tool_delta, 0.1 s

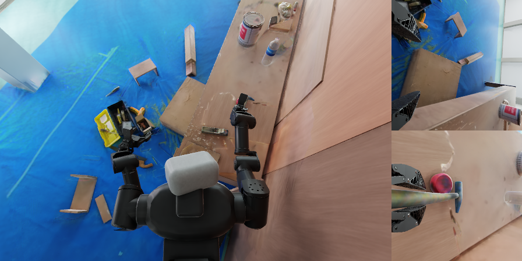R 341 1204 658, 39 72 58, 88 -11 -46, 29. L -353 1152 468, 23 56 79, 96 -2 -27, 92. Camera 1294, 0 93 37, 100 0 0

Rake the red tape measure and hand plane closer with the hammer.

R474493483496503498471
